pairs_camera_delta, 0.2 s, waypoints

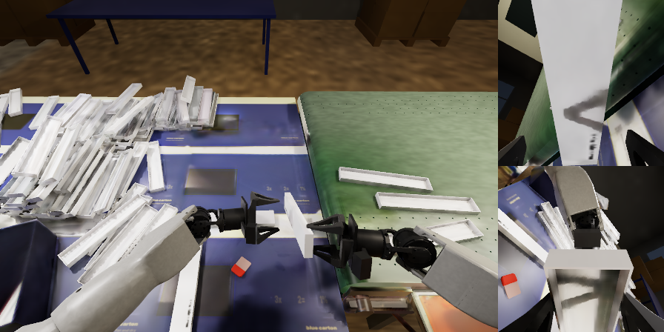R 141 163 559, -98 -3 19, -1 -98 -20, 54. L 72 137 682, 98 -4 21, 0 98 20, 81. Base. Camera 786, 0 -69 -73

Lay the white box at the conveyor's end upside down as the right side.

R: position x=+0 y=+1 z=+0 rotation rx=+0.1 ry=+0.3 rz=-0.7 grip=-6 | L: position x=+12 y=+2 z=+2 rotation rx=+0.5 ry=+0.1 rz=+0.1 grip=+1 | base forward=+0 left=+0 turn_left=+0.0
